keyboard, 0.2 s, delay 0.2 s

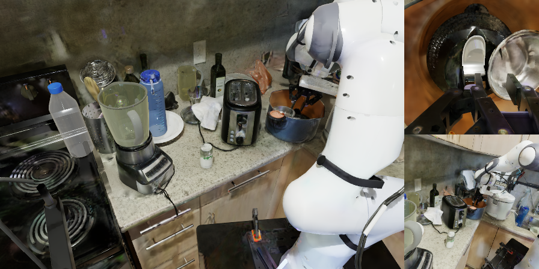R 402 631 901, -16 99 5, -96 -17 24, 35. Camera 746, 0 66 75, 100 0 0

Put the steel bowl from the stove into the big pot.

> a2 r40 s8 z53
